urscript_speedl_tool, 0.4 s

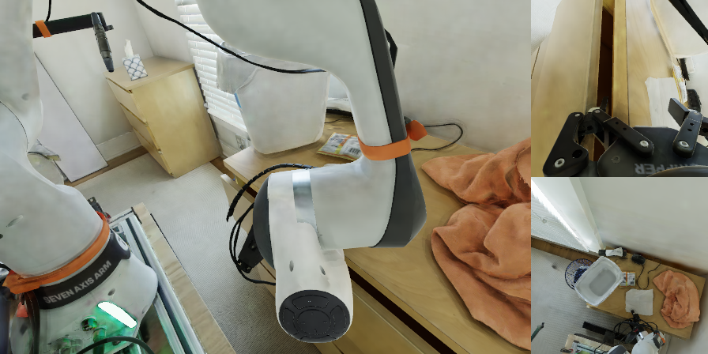R 38 433 408, 9 49 87, 53 -76 37, 88. Camera 423, -9 61 79, 99 15 0

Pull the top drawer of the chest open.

speedl(in_tool([0.057, -0.086, -0.074, 0.04, -0.09, 0.05]), a=5)
rq_move(0)
